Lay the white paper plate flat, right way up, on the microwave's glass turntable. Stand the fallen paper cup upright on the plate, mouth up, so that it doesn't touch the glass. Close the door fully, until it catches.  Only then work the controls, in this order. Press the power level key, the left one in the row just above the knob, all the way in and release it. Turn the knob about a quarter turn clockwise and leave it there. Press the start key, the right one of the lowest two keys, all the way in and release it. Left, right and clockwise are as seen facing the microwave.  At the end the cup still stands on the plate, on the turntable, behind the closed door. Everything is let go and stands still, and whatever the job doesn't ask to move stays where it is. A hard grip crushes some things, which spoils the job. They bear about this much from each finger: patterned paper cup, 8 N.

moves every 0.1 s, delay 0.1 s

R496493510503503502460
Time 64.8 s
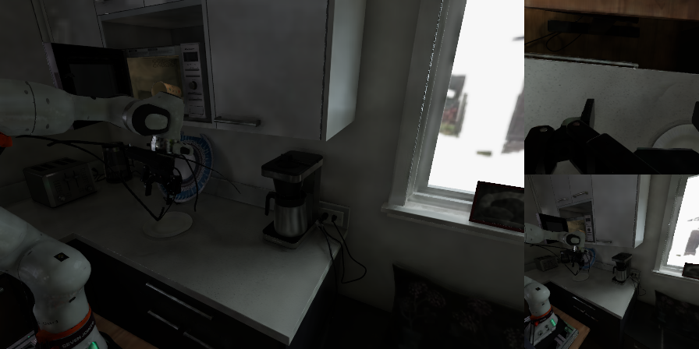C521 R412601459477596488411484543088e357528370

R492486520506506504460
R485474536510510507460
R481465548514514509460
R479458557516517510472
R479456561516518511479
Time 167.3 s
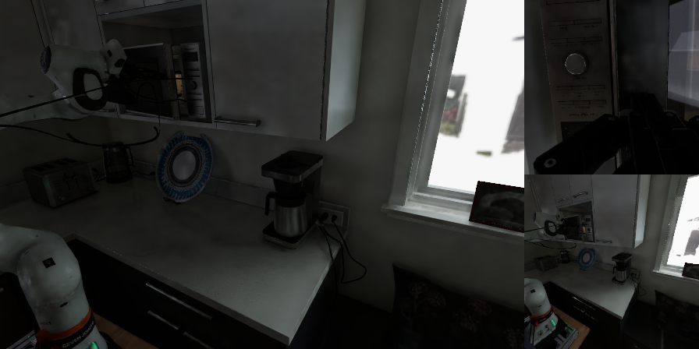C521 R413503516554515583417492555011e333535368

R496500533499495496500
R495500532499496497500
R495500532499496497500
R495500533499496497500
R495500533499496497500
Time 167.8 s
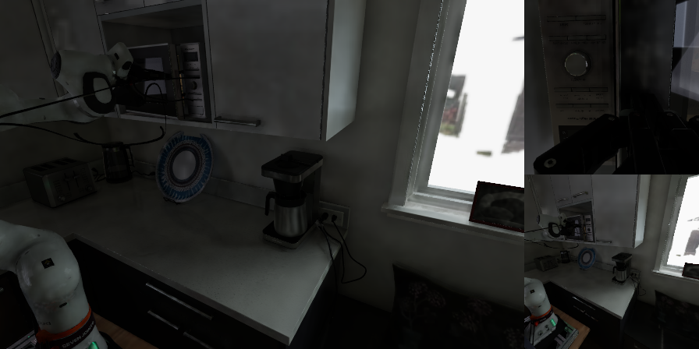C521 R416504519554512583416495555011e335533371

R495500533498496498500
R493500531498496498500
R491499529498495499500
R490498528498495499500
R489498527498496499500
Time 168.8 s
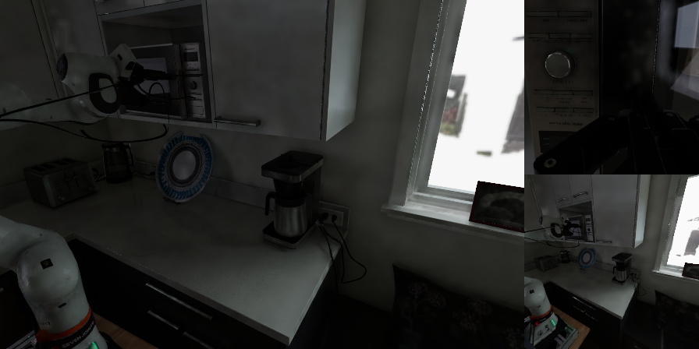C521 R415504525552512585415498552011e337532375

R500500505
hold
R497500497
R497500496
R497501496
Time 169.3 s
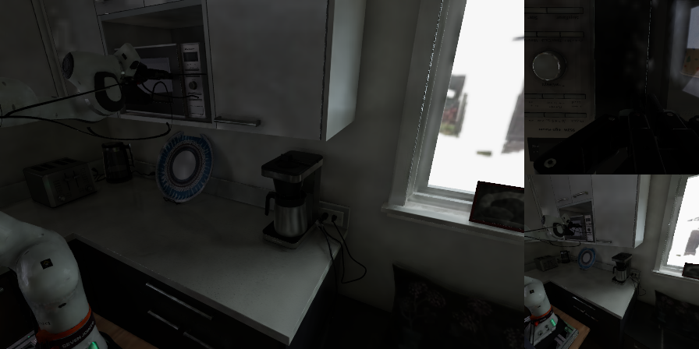C521 R415504529551512585414498551011e340530377

R497501495
R498501495
R499501495
R500501495
R500501495
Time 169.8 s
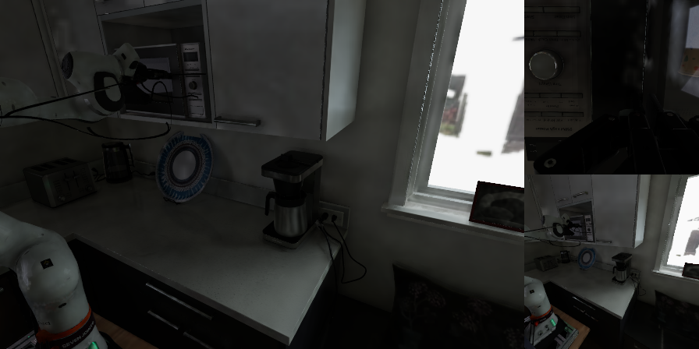C521 R415503529550512586414498551011e340530377

R500502495
R501503496
R501503497
R501502498
hold
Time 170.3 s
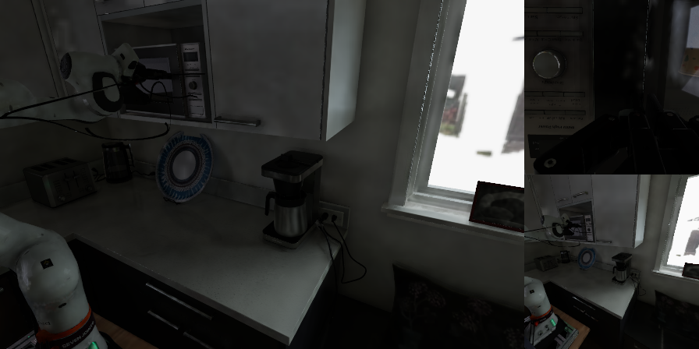C521 R414504528551512585414498551011e339531376

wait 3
R502500504
R504500508
R504500508
R506500511
R507500514
R508500516
R509500518
R509498519
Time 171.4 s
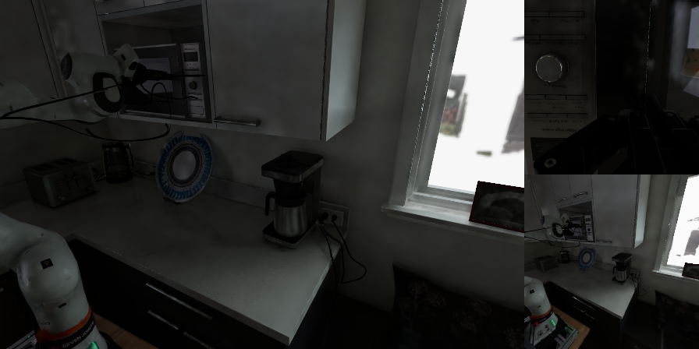C521 R415504528551512585414498552011e339531377

R509496520
R508494520
R508494520
R509494521
R510494522
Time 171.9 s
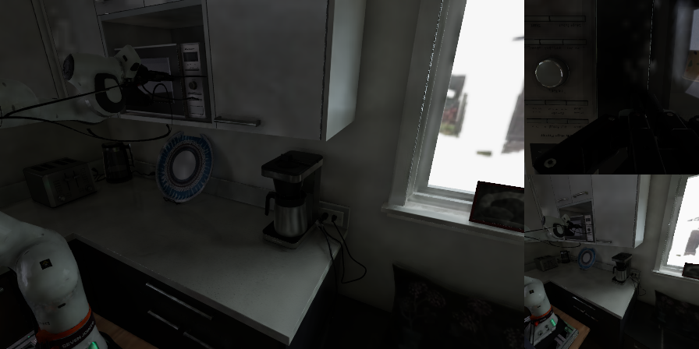C521 R416505529551513585415498552011e339530378

R510494523
R511494524
R511494525
R511494526
R512494526
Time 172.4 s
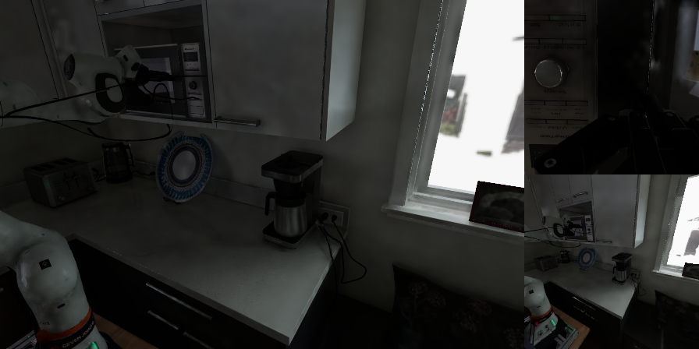C521 R416505529552513585415498552011e339530378

R512494527
R512494528
R512494528
R513494529
R513494530
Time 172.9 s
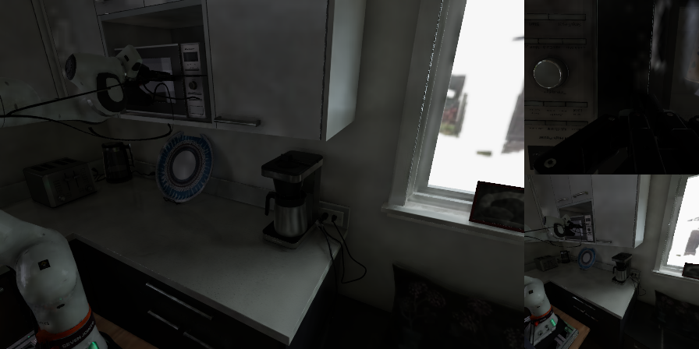C521 R417505530552513584415498553011e339530380

R514494531
R513494530
R512493528
R500500500500500500500
hold
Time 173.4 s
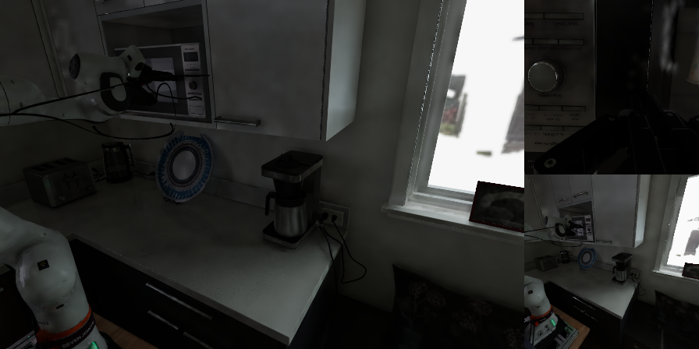C521 R418505532552513584415498553011e340529381

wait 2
R497500494
R494500489
R498500482505499495500
R504501477510498491500
R514502476509498491500
R520505478505499493500
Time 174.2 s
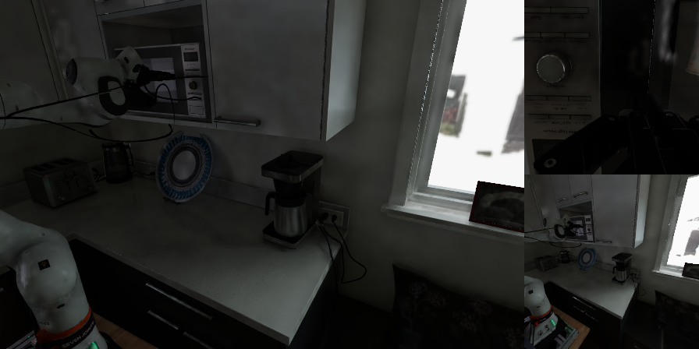C521 R417504529552508585415498552011e339530379

R521503483501500496500
R516498488500499496500
R509497493499499497500
R507497496499499496500
R506499498499499496500
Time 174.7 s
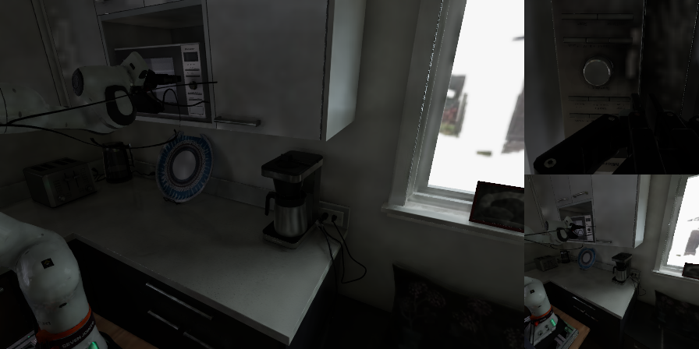C521 R425505521552502585415498552011e341530375

R507499498499499496500
R508499498499499497500
R508499498499499497500
R508499499499499497500
R505500501499498496500
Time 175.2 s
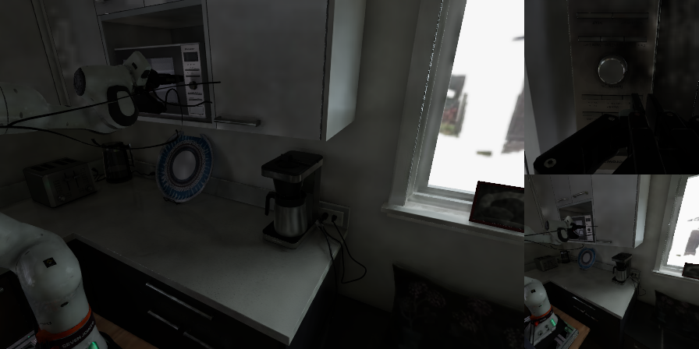C521 R428505519552502585415497552011e343530374

R503500503499498496500
R501500505499498496500
R500499506499499496500
R500499506499499496500
R501499506499499497500
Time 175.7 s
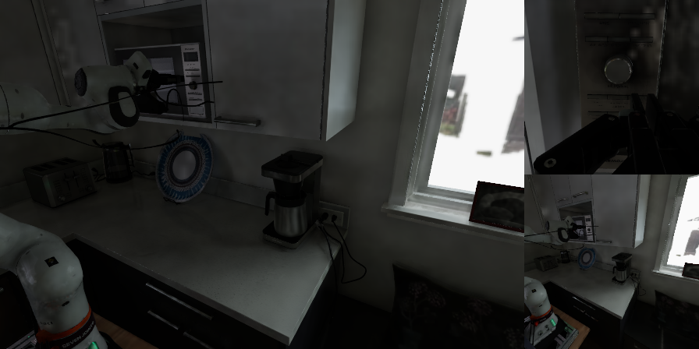C521 R429505518552502586414499552011e344530373

R501500506
R501500506
R502499505
R501498503
R501497502
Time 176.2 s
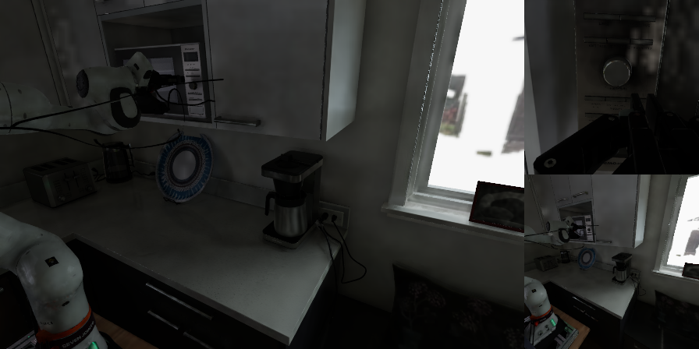C521 R429506519551502586414501551011e345529373

R500496501
R500497501
R501498500
hold
hold
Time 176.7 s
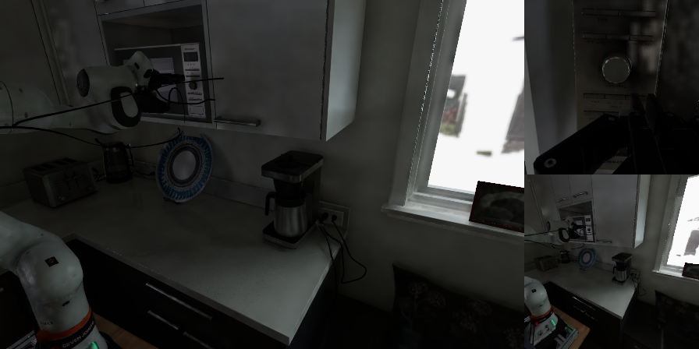C521 R429505519551501586414501551011e346529374

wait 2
R501500502500499500490
R502499505501498501490
R503497507501497501490
R504497507
R504497508
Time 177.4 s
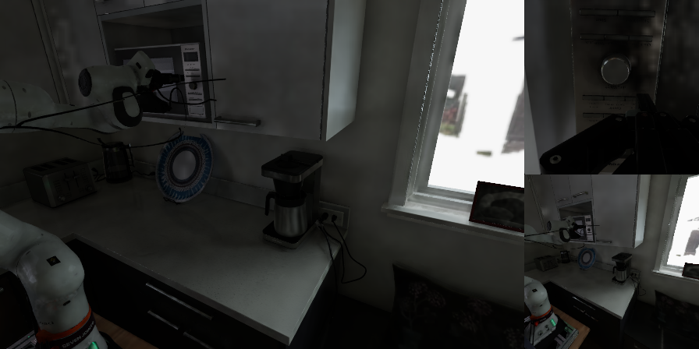C521 R429505520550501587413500550001e348529374

R504498509
R504498508
R503498508
R503498507
R502498506
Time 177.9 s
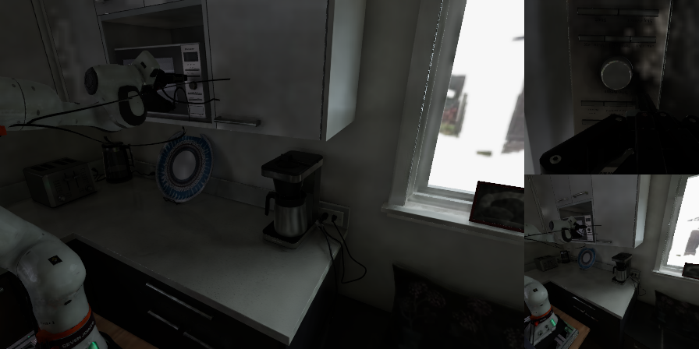C521 R431505523549502587413499549001e351528376

R501497505
R501497505
R501496505
R501496505
R502496506
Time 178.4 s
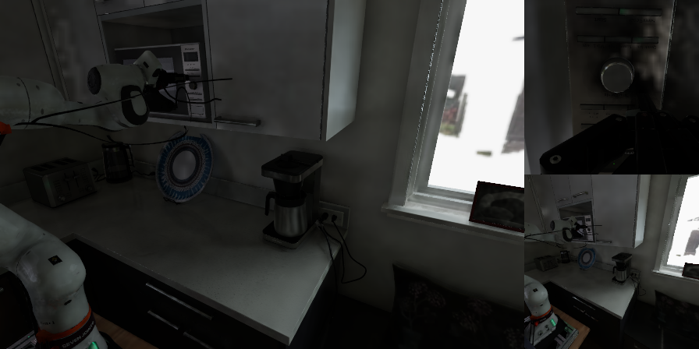C521 R432505525549502587413499549001e352527377

R502496507
R503495508
R504495509
R504495511
R500500500500500500500
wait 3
R497500495
R494500490
R497507484
R499512480
R500514479
R501517479
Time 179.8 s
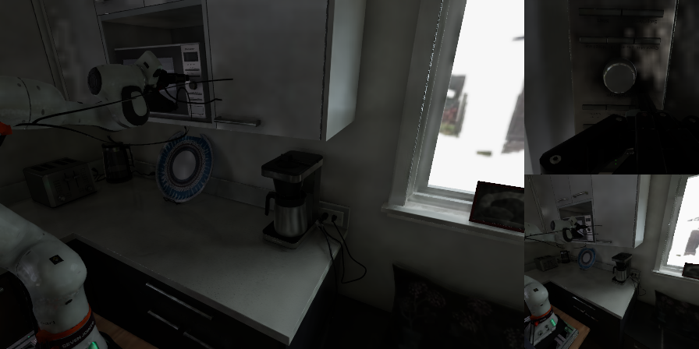C521 R433506524548502588412499548001e352527376

R500516480
R500517482
R503519481
R505521481
R507523481
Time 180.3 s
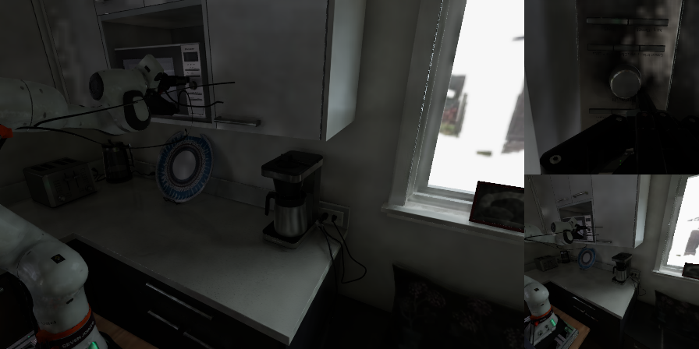C521 R433507522547500588412499547001e354527375

R509525480498502501500
R510525480497503502500
R511524480497503502500
R512523480497503502500
R512521481497503502500
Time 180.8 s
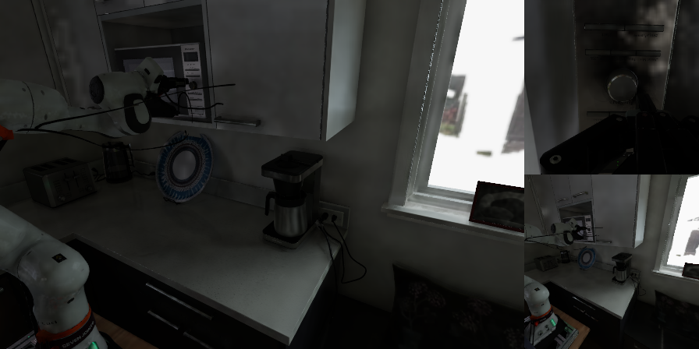C521 R432508522546499589411500546001e354527374

R513519481498504502500
R514517481498504502500
R514514481498504501500
R514511481499504501500
R514509481499504501500
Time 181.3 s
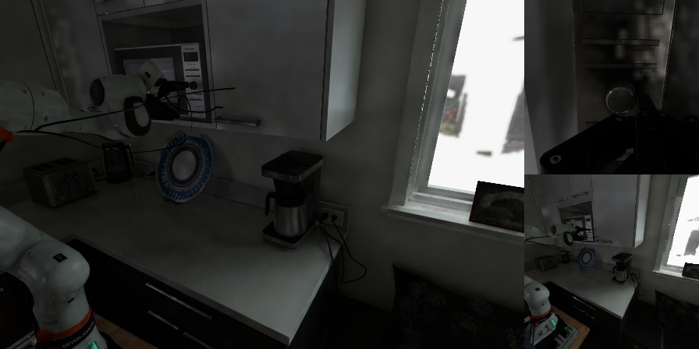C521 R432511522545501589411500545001e354528373

R514507481499504501500
R514507481499504501500
R514507481499504501500
R508507483499504501500
R501507484499504501500
R498507482499504501500
R494507480499504501500
R495507477500504501500
R496506475500503502500
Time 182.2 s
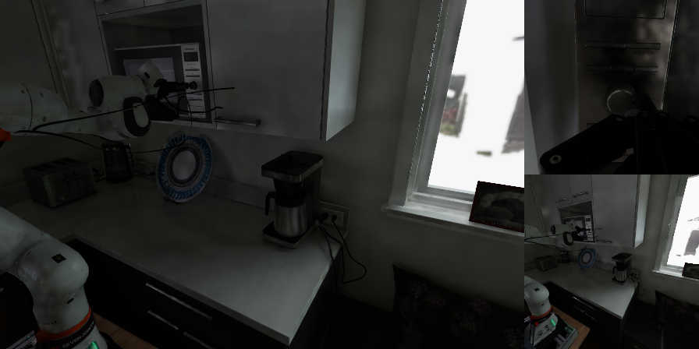C521 R432512521546501589411501546001e353528373

R496505477500503502500
R498506478500502502500
R501506479500502502500
R504507479500502502500
R504507480
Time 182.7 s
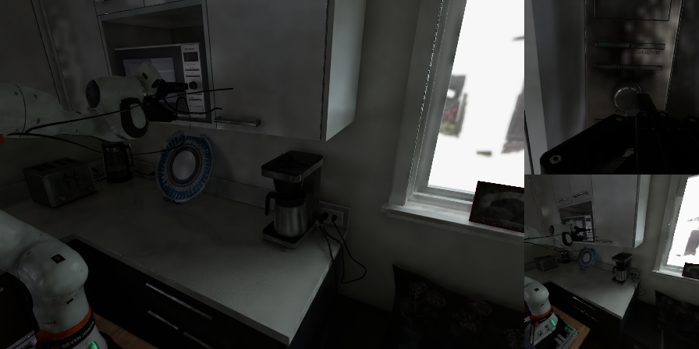C521 R433512518548501588412501548001e352528371

R500506483
R497505485
R494505486
R493504487
R493504487
